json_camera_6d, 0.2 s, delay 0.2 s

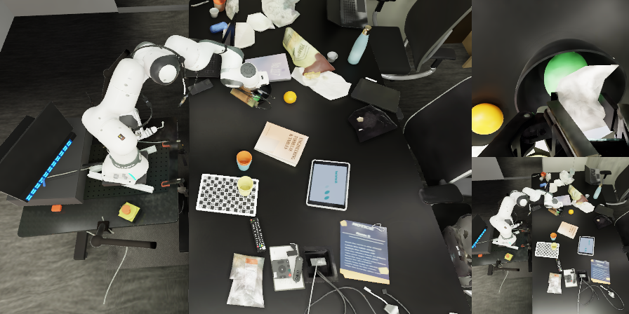R 95 -364 1692, 12 6 99, -81 -57 13, 46. Camera 1495, 0 -46 -89
{"arm": {"position": [0.095, -0.364, 1.692], "rotation": [-0.574, 0.818, 0.020, -0.810, -0.572, 0.134], "gripper": 0.046}}

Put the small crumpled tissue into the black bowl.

{"arm": {"position": [0.119, -0.415, 1.724], "rotation": [-0.538, 0.843, 0.021, -0.835, -0.536, 0.120], "gripper": 0.007}}
